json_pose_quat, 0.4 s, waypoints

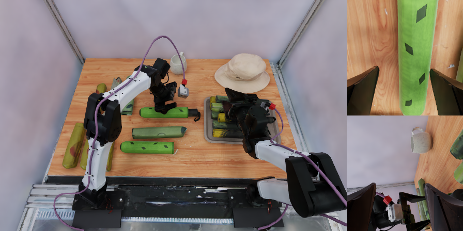R 374 -222 181, 98 10 -14, -14 -2 -99, 69. L 410 42 72, 3 -43 -90, -100 2 -5, 74. Camera -110 -2 859, 51 1 -86, -1 -100 -2
{"right": {"position": [0.374, -0.222, 0.181], "rotation": [0.486, -0.563, 0.504, -0.439], "gripper": 0.069}, "left": {"position": [0.410, 0.042, 0.072], "rotation": [0.143, 0.678, -0.701, 0.171], "gripper": 0.074}}

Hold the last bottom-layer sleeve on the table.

{"right": {"gripper": 0.070}, "left": {"position": [0.399, 0.026, 0.017], "rotation": [0.144, 0.686, -0.697, 0.149]}}
